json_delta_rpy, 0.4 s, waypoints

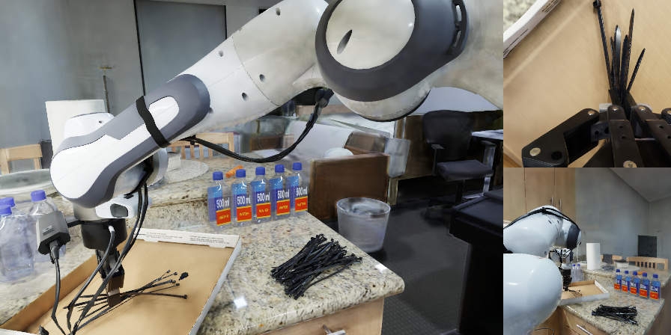R 599 448 39, -5 1 -100, 99 16 -5, 8. Camera 11 435 422, 87 -43 -24, -45 -89 -2

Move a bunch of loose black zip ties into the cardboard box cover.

{"arm": {"position": {"x": 9.3, "y": 4.3, "z": -11.5}, "rotation": {"roll": -0.7, "pitch": -2.5, "yaw": -1.4}, "grip": 0.00}}
